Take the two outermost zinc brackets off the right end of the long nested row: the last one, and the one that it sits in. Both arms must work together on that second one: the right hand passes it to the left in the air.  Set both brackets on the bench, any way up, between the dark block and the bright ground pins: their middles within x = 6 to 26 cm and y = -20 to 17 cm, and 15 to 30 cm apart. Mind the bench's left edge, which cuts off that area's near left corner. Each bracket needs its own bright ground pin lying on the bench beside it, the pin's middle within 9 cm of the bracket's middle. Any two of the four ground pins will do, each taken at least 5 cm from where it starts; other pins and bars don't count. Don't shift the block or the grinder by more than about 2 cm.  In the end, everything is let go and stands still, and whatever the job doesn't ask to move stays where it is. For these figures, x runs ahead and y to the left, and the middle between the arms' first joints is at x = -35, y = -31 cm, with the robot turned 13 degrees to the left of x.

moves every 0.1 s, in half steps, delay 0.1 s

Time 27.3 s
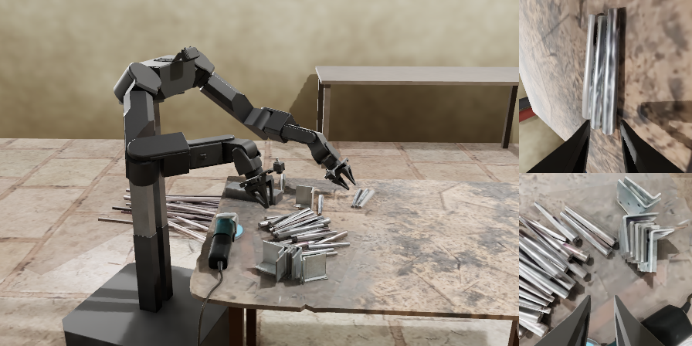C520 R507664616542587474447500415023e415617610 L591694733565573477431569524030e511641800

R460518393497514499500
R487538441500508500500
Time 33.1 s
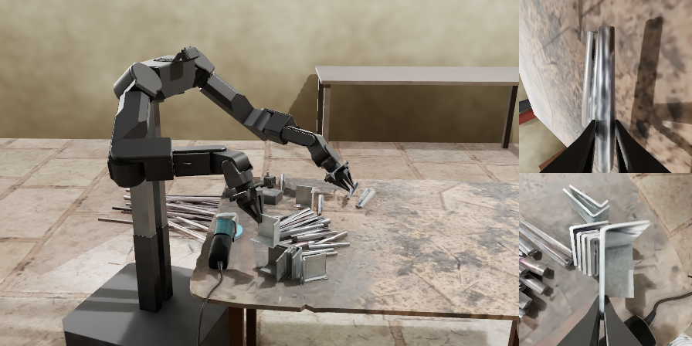C520 R502667600540587471442499419003e408619610 L591695729565572476432569525019e511641796

hold
R505498507497498499497 L495500515501492502490
R509496514493494498497 L488500532501482504490
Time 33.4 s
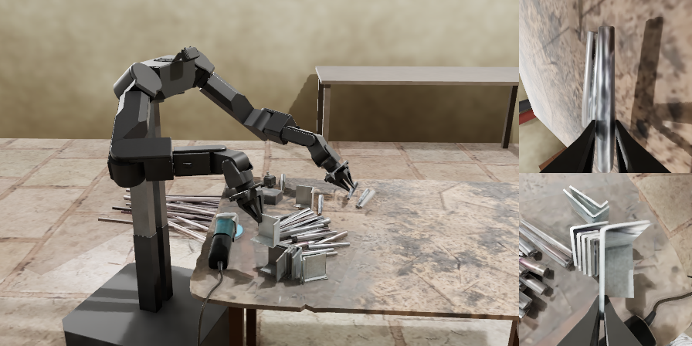C520 R502666600540586470442499419003e408619610 L591694730565573478431569523019e510642797

R522496537483486500497 L479500559501466508490
R532500557477480500497 L468506580500454511490
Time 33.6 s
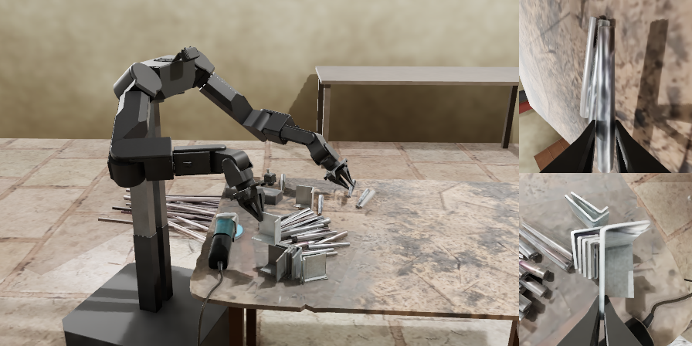C520 R503664600542583464443493418003e409618610 L589694736565575487427566515019e508645799

R537504578475476501497 L465502585497452510490
R544508590472472500497 L467498583497452510490
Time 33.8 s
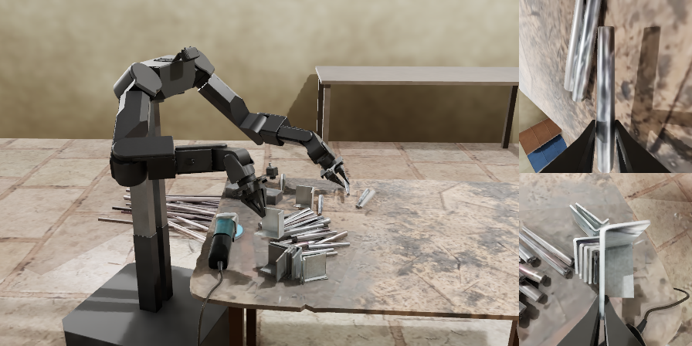C520 R506662604545578457448483416003e412618610 L585695746563578500422563501019e503650802

R545506592472470500497 L471500572499458509490
R541504583470474500497 L476500562496462508490
